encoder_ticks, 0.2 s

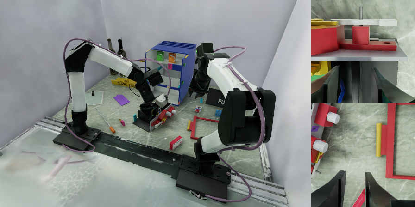R joints 23 58 60 -52 3 23, 230 -200 216, 61 21 -76, 6 -97 -22, 16. L joints -54 100 66 -35 24 51, 184 -14 69, -14 -50 -85, -95 30 -2, 29. Camera -447 -266 627, 77 29 -58, 35 -94 0
2312,2705,2730,1454,2081,2311,16,1435,3189,2798,1644,2319,2624,29

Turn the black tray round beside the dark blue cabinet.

2312,2705,2730,1454,2081,2311,16,1432,3209,2800,1648,2306,2608,30
